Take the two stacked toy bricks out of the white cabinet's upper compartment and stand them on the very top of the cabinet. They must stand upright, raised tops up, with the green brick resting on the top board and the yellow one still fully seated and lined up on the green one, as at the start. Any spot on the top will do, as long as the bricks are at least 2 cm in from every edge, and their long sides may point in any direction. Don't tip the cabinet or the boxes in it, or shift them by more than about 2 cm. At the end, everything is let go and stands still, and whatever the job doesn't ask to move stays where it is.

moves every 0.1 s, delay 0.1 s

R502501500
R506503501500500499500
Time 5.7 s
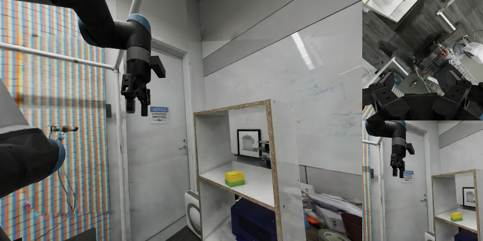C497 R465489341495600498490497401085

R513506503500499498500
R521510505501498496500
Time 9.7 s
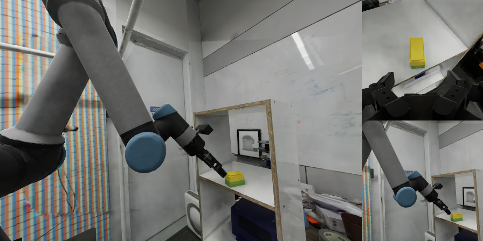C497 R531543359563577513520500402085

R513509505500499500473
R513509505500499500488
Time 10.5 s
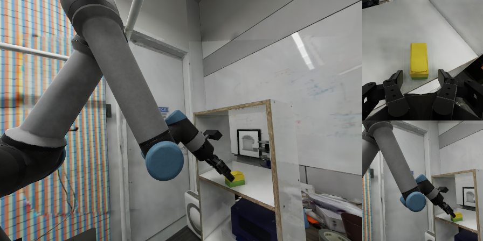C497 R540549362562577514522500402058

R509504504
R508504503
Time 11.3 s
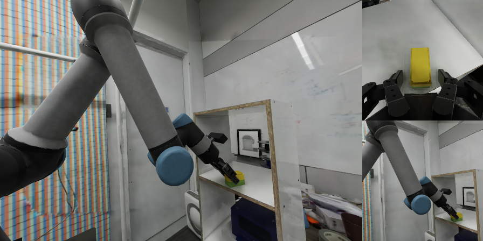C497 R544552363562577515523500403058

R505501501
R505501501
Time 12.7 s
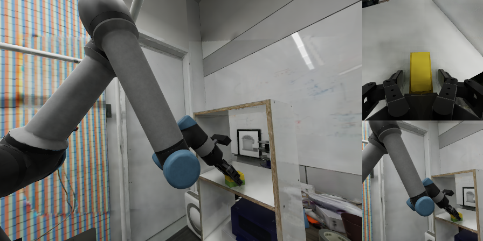C497 R547554364562577515523500403058

R502500500
hold
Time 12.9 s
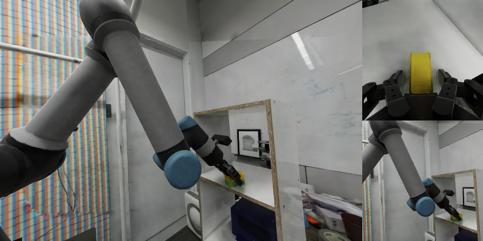C497 R547554364562577515523500403058

hold
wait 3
R500499500500500500460
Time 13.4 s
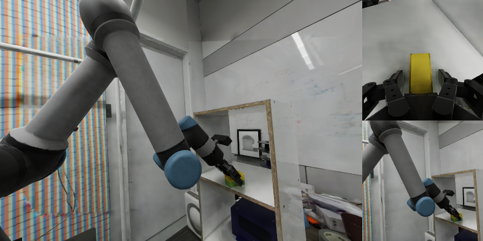C497 R548554364562577515523500403058

R500500500500500500460
R500500500500500500460
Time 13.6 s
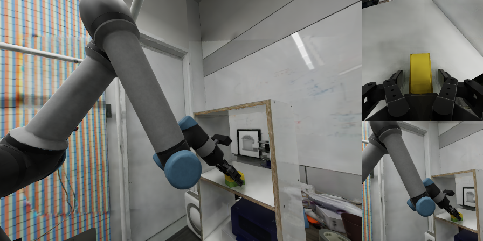C497 R548554364562577515523500403043

R500500500500500500460
R499500499500500500471
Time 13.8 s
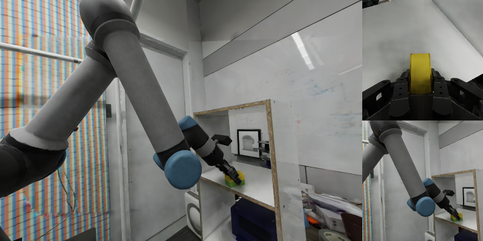C497 R548554364562577515523500403030

R499500499500500500470
R495495497500500500470
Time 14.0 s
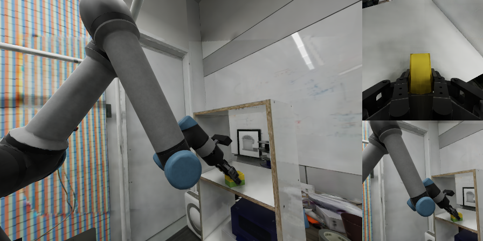C497 R548554364562577515523500403030

R492491495
R490488493
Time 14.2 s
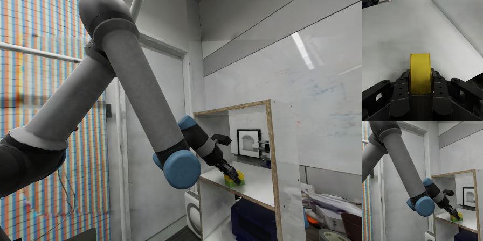C497 R546553363562577515523500403030

R491489492
R490488492
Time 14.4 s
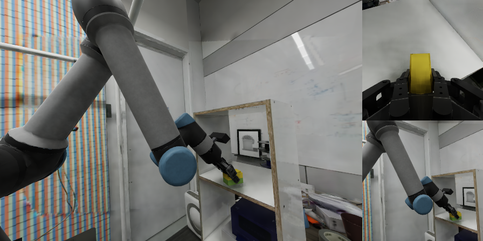C497 R545551362562577515523500403030

R490488492
R493492495
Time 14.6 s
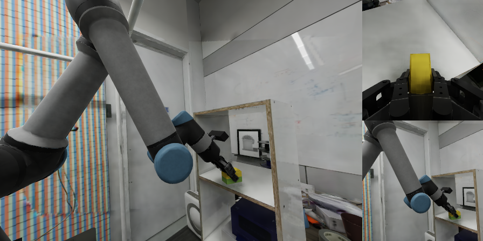C497 R543548361562577515523500403030

R493493495
R492492494
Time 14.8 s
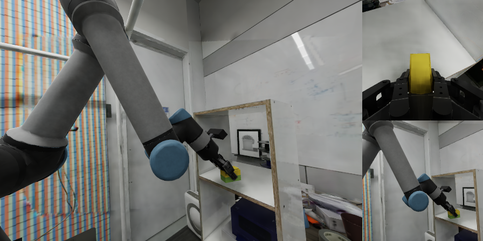C497 R542547360562577515523500403030

R490488492
R490488492
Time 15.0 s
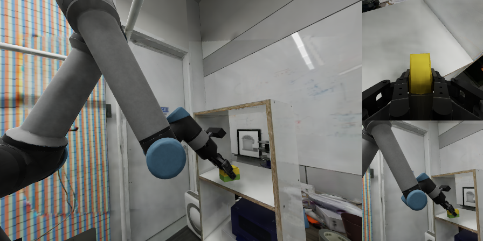C497 R540545359562577515523500403030

R489488492
R489489492
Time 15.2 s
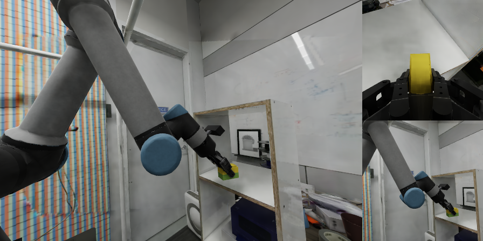C497 R539543357562577515523500403030

R492492494
R496496497
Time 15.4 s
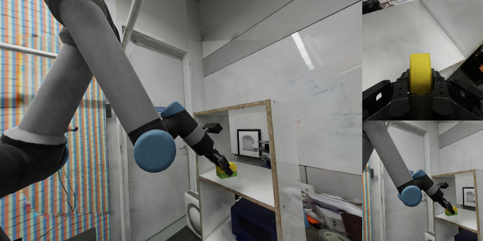C497 R537541356562577515523500403030

R498499499
hold
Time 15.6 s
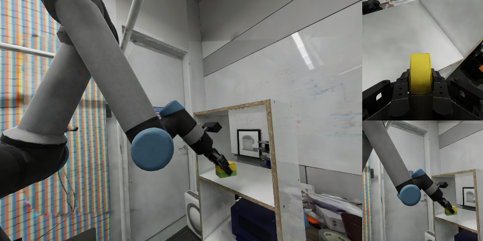C497 R537541356562577515523500403030

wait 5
R501495499
R502482496
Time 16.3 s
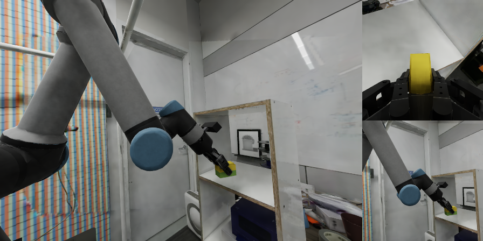C497 R537541356562577515523500403030

R503463492
R502444488
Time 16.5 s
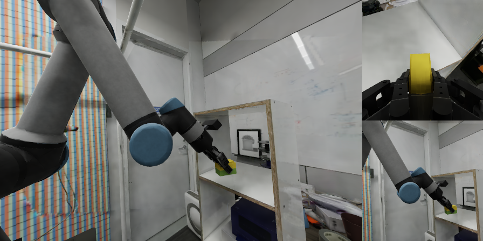C497 R537536355562577515523500403030

R499429485
R492419482
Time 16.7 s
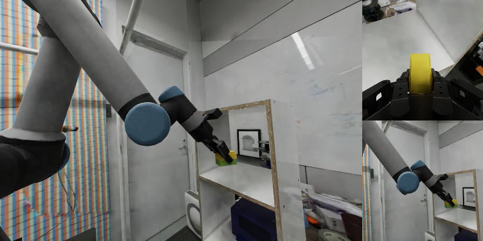C497 R537524352562577515523500403030

R484414480
R475414480
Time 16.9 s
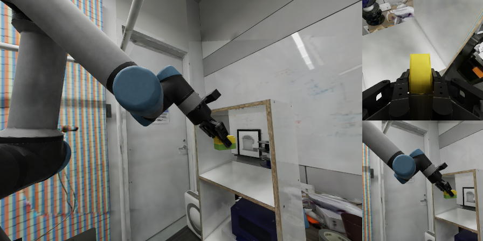C497 R534508348562577515523500403030

R468419481
R464428483
